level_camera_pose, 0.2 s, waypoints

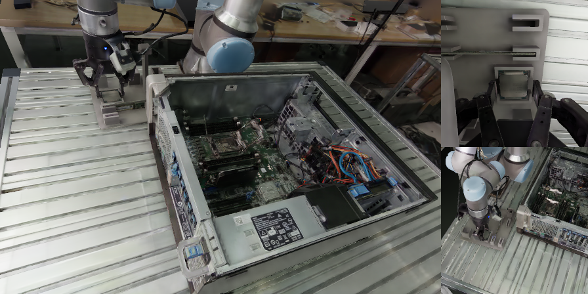R -211 450 554, -1 100 0, -89 -1 -45, 52. Camera 486, 15 73 67, 98 -20 0
R447613388499600500411499455052

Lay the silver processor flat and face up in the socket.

R448614389499600500411499455052
